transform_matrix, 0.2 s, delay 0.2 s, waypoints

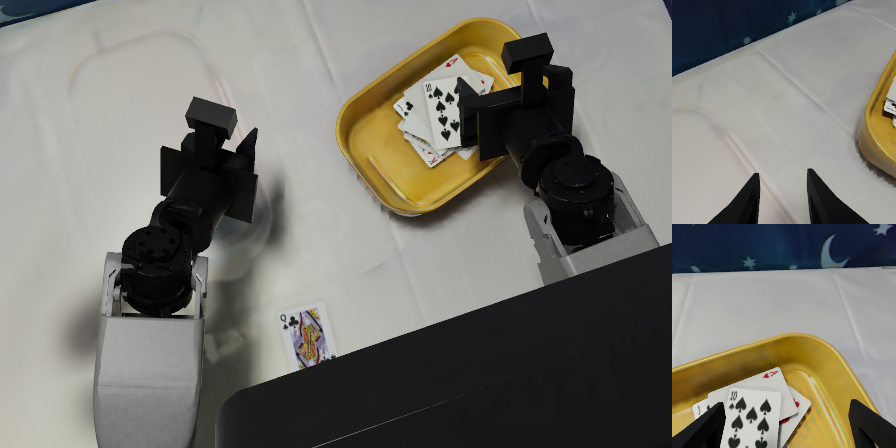R 447 -230 120, 85 -5 -53, -6 -100 0, 75. L 475 61 120, 67 -52 -53, -60 -80 2, 30. Camera 158 54 990, 21 -7 -97, -32 -95 0
right matrix: 0.531 -0.062 0.845 0.447 -0.033 -0.998 -0.052 -0.230 0.847 0.000 -0.532 0.120; gripper: 0.075
left matrix: 0.434 -0.600 0.672 0.475 -0.299 -0.800 -0.520 0.061 0.850 0.025 -0.526 0.120; gripper: 0.030

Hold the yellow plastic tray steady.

right matrix: 0.581 -0.082 0.810 0.448 -0.056 -0.997 -0.060 -0.218 0.812 -0.011 -0.584 0.115; gripper: 0.076
left matrix: 0.402 -0.726 0.558 0.492 -0.397 -0.687 -0.608 0.016 0.825 0.023 -0.565 0.116
